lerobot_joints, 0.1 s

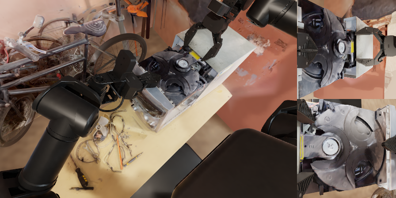R joints 45 -87 -51 -102 -33 13 87, 401 -376 308, 2 53 -85, 100 -2 1, 99. L joints -67 27 -59 -110 54 53 -31, 394 -163 335, -2 -84 -54, -100 4 -2, 0. Camera 172 54 816, 33 -26 -91, -62 -78 0
{"right_j1.pos": 45.0, "right_j2.pos": -87.2, "right_j3.pos": -51.3, "right_j4.pos": -102.1, "right_j5.pos": -33.2, "right_j6.pos": 13.2, "right_j7.pos": 86.6, "right_grip.pos": 92, "left_j1.pos": -67.5, "left_j2.pos": 27.5, "left_j3.pos": -59.0, "left_j4.pos": -110.1, "left_j5.pos": 53.9, "left_j6.pos": 53.2, "left_j7.pos": -31.4, "left_grip.pos": 0}

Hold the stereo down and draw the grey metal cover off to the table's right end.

{"right_j1.pos": 45.3, "right_j2.pos": -87.0, "right_j3.pos": -51.0, "right_j4.pos": -101.4, "right_j5.pos": -32.4, "right_j6.pos": 13.7, "right_j7.pos": 86.5, "right_grip.pos": 93, "left_j1.pos": -67.4, "left_j2.pos": 28.1, "left_j3.pos": -59.8, "left_j4.pos": -109.9, "left_j5.pos": 54.1, "left_j6.pos": 54.8, "left_j7.pos": -31.0, "left_grip.pos": 0}
